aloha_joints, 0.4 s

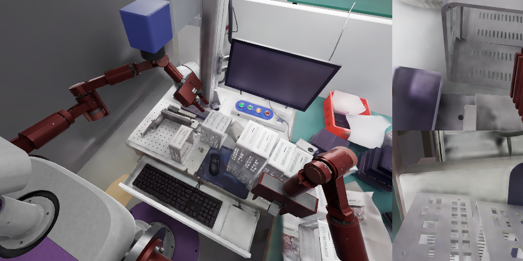R joints 153 -32 -120 -115 94 128 -124, 321 -418 126, -1 2 -100, 7 100 2, 92. L joints 12 86 -22 -52 -99 66 46, 650 -15 138, 4 -71 -70, -100 -7 2, 50. Camera 75 -249 789, 52 25 -81, 44 -90 0
[0.206, 1.501, -0.389, -0.913, -1.729, 1.157, 0.799, 0.55, 2.672, -0.560, -2.087, -2.012, 1.644, 2.242, -2.169, 1.00]

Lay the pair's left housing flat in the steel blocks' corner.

[0.192, 1.513, -0.371, -0.885, -1.740, 1.144, 0.809, 0.54, 2.672, -0.560, -2.087, -2.012, 1.644, 2.242, -2.169, 1.00]
